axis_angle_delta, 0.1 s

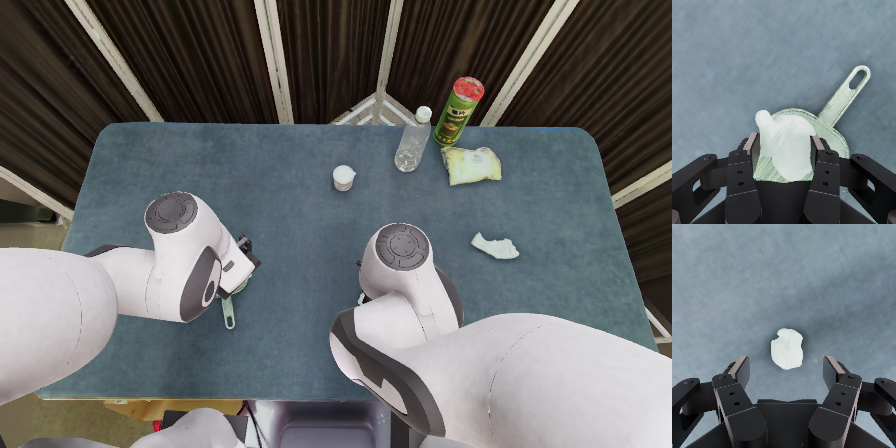R 314 -81 81, 0 0 -100, -92 40 0, 66. L 346 229 67, 0 0 -100, -79 61 0, 43. Camera 160 -1 851, 37 1 -93, 7 -100 1

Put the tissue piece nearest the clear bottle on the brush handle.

right position: 0.0 0.0 -0.1; rotation: -0.35 0.60 0.72 0.5; gripper: 6.6
left position: -0.3 0.0 0.0; rotation: -0.02 -0.08 -1.00 0.2; gripper: 0.2
